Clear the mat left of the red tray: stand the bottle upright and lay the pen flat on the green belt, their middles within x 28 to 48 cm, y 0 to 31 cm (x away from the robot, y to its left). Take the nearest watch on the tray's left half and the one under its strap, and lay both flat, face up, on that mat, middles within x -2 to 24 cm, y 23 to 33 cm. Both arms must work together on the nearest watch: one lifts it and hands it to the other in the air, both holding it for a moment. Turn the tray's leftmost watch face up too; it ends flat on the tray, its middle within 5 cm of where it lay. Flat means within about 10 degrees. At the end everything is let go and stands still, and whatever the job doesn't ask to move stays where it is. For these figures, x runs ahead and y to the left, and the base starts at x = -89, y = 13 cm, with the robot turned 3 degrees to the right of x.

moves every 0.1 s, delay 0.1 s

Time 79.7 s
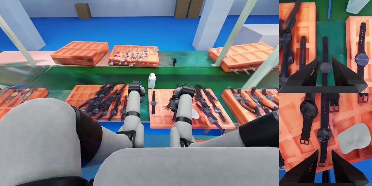C546 R562664361508598520594499467038e538604280 L494661387501588547600500497035e489600287

L501492500
L501492500e506497501
L500494500e507497501
L500497500
hold
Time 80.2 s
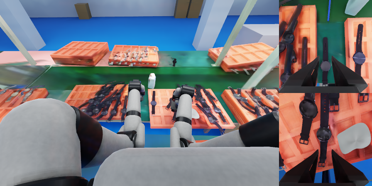C546 R562664361508598520594499467038e538604280 L494658387502588547600500497035e490600286

L498500499
L497500499
L498500499
hold
hold
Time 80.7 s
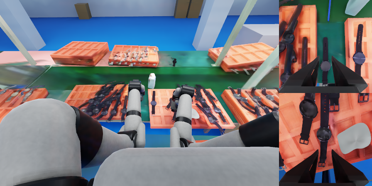C546 R562664361508598520595499467038e537604280 L494658387501588547600500497035e490600287

hold
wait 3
R499501502500502501500
R497503503500505501500
R498503504500506500500
R500502503500504499500
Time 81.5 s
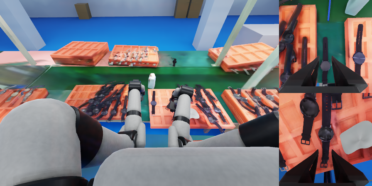C546 R560665361507598520593501464038e535603281 L494658387502589546600500497035e490600287

R501503503
R503502502
R504503501e494495503
R503504501e494495503
R499503502
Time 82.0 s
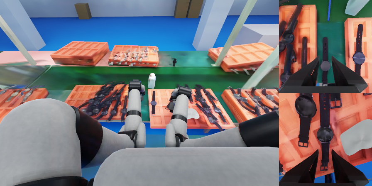C546 R561667362509598519593499462038e533601282 L494658387502589546600500497035e490600287

R500504502
R500500500
R500500500
hold
R501502499
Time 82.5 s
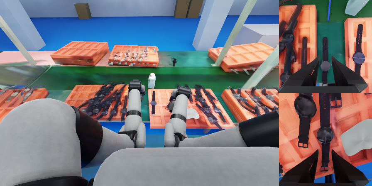C546 R561668362509598519592499462038e532601283 L494658387502589546600500497035e490600287

R501503499499500500471
R501504500500500500471
R502503499500500500483
R504502498500501499491
R505502498500501499491
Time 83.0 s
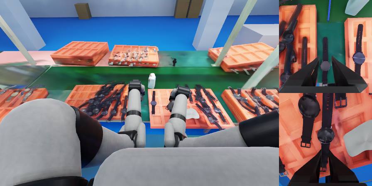C546 R559668363507598519593500463019e532601283 L494658387502589546600500497035e490600286

R504502499500501499491
R504503498
R504503498
R504502498
R504502498
R504502499
R504503498
R504488503502498499490 L502494499501502492500
R503474508504495499490 L504488498502505484500
R499476508507492504490 L502486498503505482505
R493485509510490510490 L502489496503505482505
R494493505509489512490 L504489495503505482505
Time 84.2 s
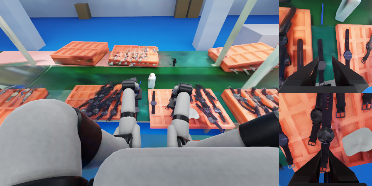C546 R558660366501596528595507471019e537603280 L496653387524584549597478491038e486602284

R494497502507488512490 L503488496503506482500
R492494504508488512490 L504488497503506481500
R492492505509488512490 L503487497502505482500
R491491505509489513490 L504485497503505482500
R491491505508490513490 L506484496503505481500
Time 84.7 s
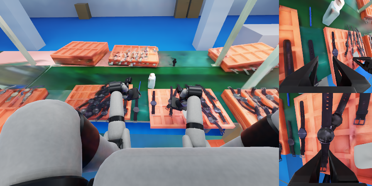C546 R552658368472588538594533494019e551609274 L498647385555568549583448480041e478605281

R489488502508490514490 L505484496503504481500
R487487500507491515490 L505483496503503481500
R486485497505493517490 L507484494502502481500
R485486494504494518490 L507485492501502480500
R484485492503494518490 L508485491501502480500
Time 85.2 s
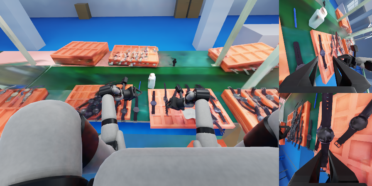C546 R543653367442571540580559513019e560610270 L501639382577543547559424473041e474606279

R482485491502494518490 L507485491501502480500
R483484490502495518490 L508486490500502480500
R482485490502496518490 L508486490500502480500
R482486489501495519490 L508485490500502480500e496501495
R481484490501495519490e510499495 L508485490500502480500e496501496
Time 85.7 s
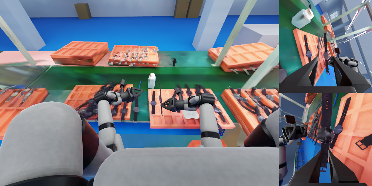C546 R533645362418546535555581522019e563611267 L505631378589512545527408470041e474608277

R484484490502496518490 L506486491500502481500
R485486490502496517490 L505485491500501480500
R484488490501495517490 L504491495500501488500
R487489492501496515490 L503497498500501496500
R489489494501497512490 L501498500
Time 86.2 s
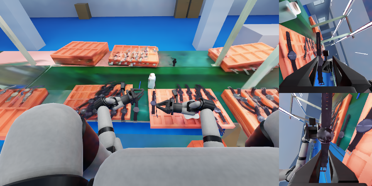C546 R524639357405517528524593527019e565612265 L507626374590488543501404471041e474608276

R494493497501498507490 L501497500
R495494498501499505490 L501497501
R495493497501499506490 L501497501
R494492497501498507490 L501497500
R494493497501498506490e507498500 L501497500
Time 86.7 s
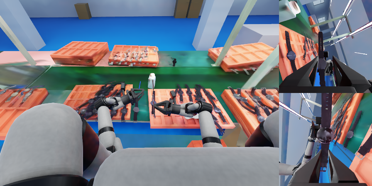C546 R520636354403504525512595528019e565612264 L507626374590487543500404471041e474608276

R495493498501499506490 L501498500
R497495499500499505490
R498495500501499504490
R498494501 Le495500498
R500495502 Le495499498
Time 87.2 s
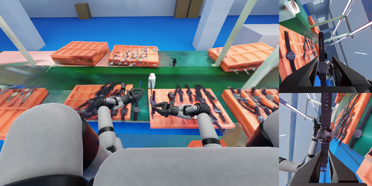C546 R517635352403496522502596528019e566612264 L508625374590486542499405470041e474608276

R501496502 L499503500
R501496502 L499502501
R501496502
R501496502
R501496501
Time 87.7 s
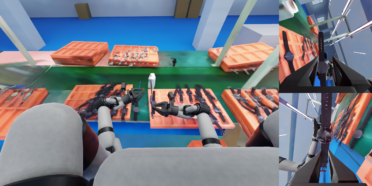C546 R517635353403495522502596529019e566612264 L508625374590486542499405470041e473608276

R501497501
hold
L500498500
hold
hold
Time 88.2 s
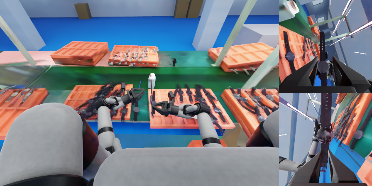C546 R517634353403495522502596529019e567612264 L508625374590486542499405470041e473608275

hold
L510502499500499499500
L520506499
L527508497499500498500
L527507498498500499500
L521506499498499500494
L518503499499500500494
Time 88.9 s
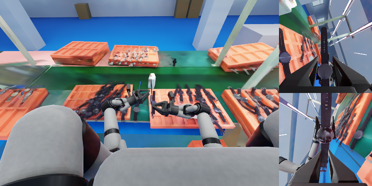C546 R517634353403495522502596529019e567612264 L516628374589485543499404471040e478609274

L510501499500500500468
L503500500500500500472
L501501499500500500486
L501501499500500500490
L501501499500500500490
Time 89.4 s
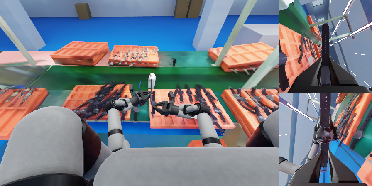C546 R517634353403495522502596529019e567612264 L520628374589485544498404471018e480609274

L501501499500500501490
R500499500499500500521
R500499500500500500521
R500499499500500500516
R501500499 L500497500
R515499499e516495500 L498497501
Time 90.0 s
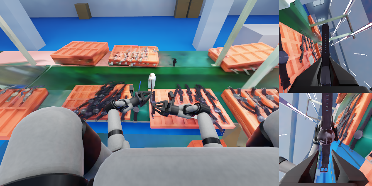C546 R517634353403495522502596529038e568611264 L520629373589486544499404471018e480609274

R529499499e526492500 L496497501
R539504500 L494502503499499508490
R540502501 L492506507499499516490
R523500501 L491507508500499519490
R508500501 L493507507500499519490
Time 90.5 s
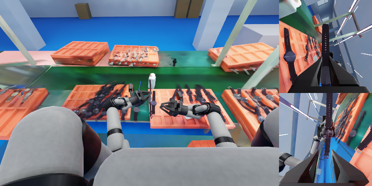C546 R531634352403495522501596529038e577609264 L518631375589499545513405472018e480609274

L493507507500499519490
L492507508500499519490
L491507508499499519490
L492507507499499519490
L492507507500499519490
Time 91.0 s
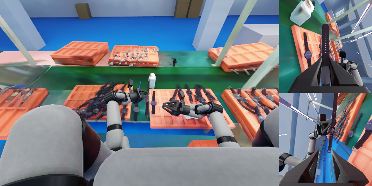C546 R533634353403495522502596529038e578608265 L514637379583529547545415473018e479608276

L492507507500499519490e493496506
L492509507499498520490e495495507
Re506497499 L493509507499498519490
Re506497499 L494510507498497519490
R502502500 L495511506498497519490
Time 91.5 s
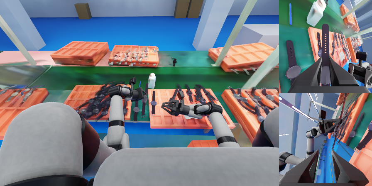C546 R532633352403493522500596530038e579608264 L510643382566557549573436476018e478607278

L499512505497497518490
L499514504497496518490
L499515504497495518490
L500514504497495517490
L500513505497495517490
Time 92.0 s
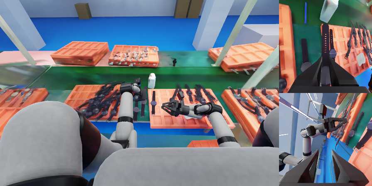C546 R532634352403495522501596529038e579608264 L508652384538578549592464485018e484605281

L500512506497496518490
R500498500 L501512506498496518490
L501512506498495518490
L501520504498497513490
L502527504499498507490
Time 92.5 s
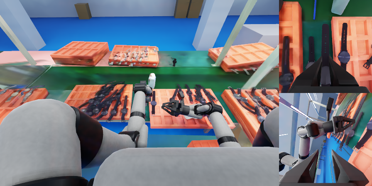C546 R532634352403495522501596529038e580608264 L509661386508588547600494494018e492600287

Re505497500 L497524503500498504490e509490508
Re506496500 L498519499e508492505
L504510501
L505509501
L499505502
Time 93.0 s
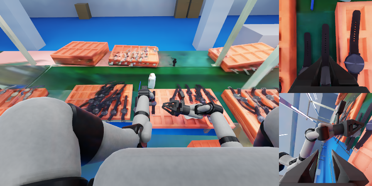C546 R532634353403495522502596530038e581607264 L508672386502588547600500496018e495596290

L499503502
L500500502500500500515
L500499501500500500515
L499498501500500499511
L499498501
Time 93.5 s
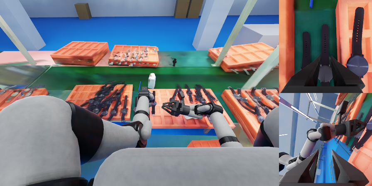C546 R532634353403495522501596529038e581607264 L508674387502588547600500496030e495595291

L500483502
L500470503e508503492
L500468504e509502493
L502483500
L502490496498500500506
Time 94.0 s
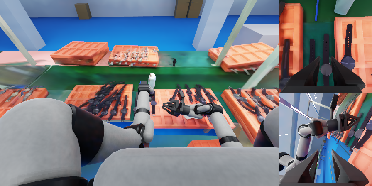C546 R532634353403495522501596529038e581607264 L508662389502588548600500496031e497596290

L500489496498500500506
L499485500
L500487500
L500490500
L499493499
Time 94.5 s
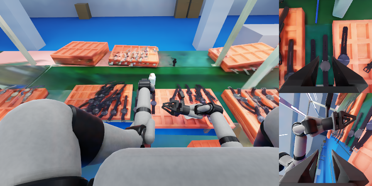C546 R532634353403495522501596529038e581607264 L508657389502588547600500496036e498596289

L499492499
L500491500
Re505497500 L501493499
Re505496500 L500495499
L500496500
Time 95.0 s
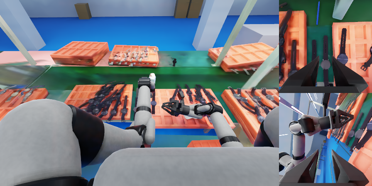C546 R532633353403494522501596529038e582607264 L508654389502588547600500496036e498596289

hold
hold
hold
hold
hold
hold
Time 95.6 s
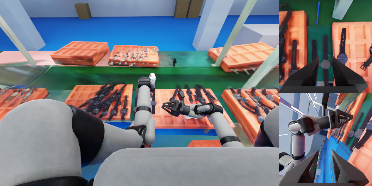C546 R532634353403495522501596529038e582607264 L508654389502589546600500496036e498596289

hold
hold
hold
hold
hold
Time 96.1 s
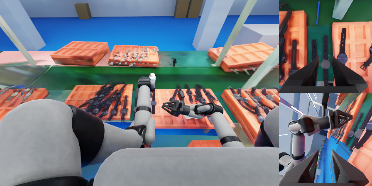C546 R532634353403495522501596529038e582606264 L508654388502589546600500496036e498596289

hold
hold
hold
hold
hold
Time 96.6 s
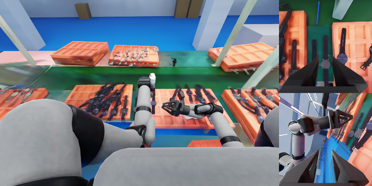C546 R532634353403495522501596529038e582606264 L508654388502589546600500496036e498596289

hold
hold
hold
hold
hold
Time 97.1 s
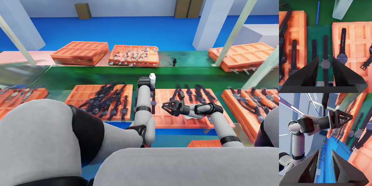C546 R532634353403495522501596529038e582606264 L508654388502589546600500496036e498596289

done
